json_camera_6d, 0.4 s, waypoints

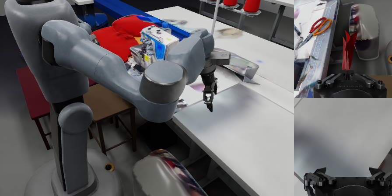R 286 21 943, 34 71 61, -35 70 -62, 103. L -212 -164 1369, 57 80 20, -75 61 -26, 4. Camera 751, 0 -79 -61
{"right": {"position": [0.286, 0.021, 0.943], "rotation": [0.871, 0.005, -0.492, -0.354, 0.701, -0.619], "gripper": 0.103}, "left": {"position": [-0.212, -0.164, 1.369], "rotation": [0.333, 0.004, -0.943, -0.752, 0.605, -0.263], "gripper": 0.004}}

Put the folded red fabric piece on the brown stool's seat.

{"right": {"position": [0.286, 0.022, 0.942], "rotation": [0.870, 0.005, -0.493, -0.355, 0.700, -0.619], "gripper": 0.103}, "left": {"position": [-0.232, -0.151, 1.418], "rotation": [0.292, 0.019, -0.956, -0.783, 0.579, -0.227], "gripper": 0.000}}
